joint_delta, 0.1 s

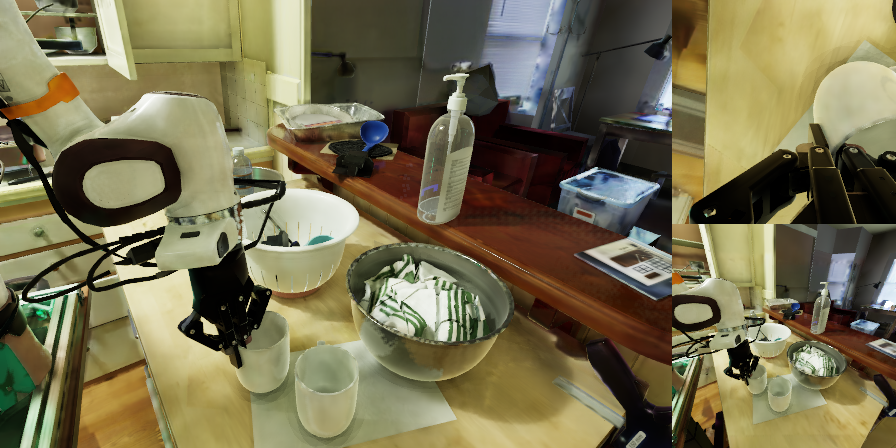R joints 2 -13 -35 -163 -43 157 76, 336 -196 81, 6 -22 -97, 94 34 -2, 7. Camera 278 -590 494, 40 79 -47, 90 -43 4

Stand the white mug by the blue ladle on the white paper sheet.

R499524498505494527508497
